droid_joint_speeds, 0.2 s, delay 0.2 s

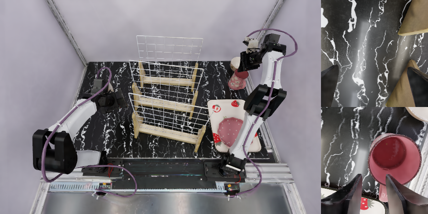R joints -19 135 141 -66 -22 -29, 524 -437 169, 57 20 -80, 29 -96 -4, 30. L joints -6 74 49 -32 4 -24, 292 252 97, 52 -13 -84, 21 -94 27, 88. Camera -142 -5 854, 51 3 -86, 4 -100 -1

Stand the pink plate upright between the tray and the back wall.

[-0.17, -0.37, -0.48, 0.10, -0.11, 0.08, 0.65, 0.00, 0.00, 0.00, 0.00, 0.00, 0.00, 0.00]
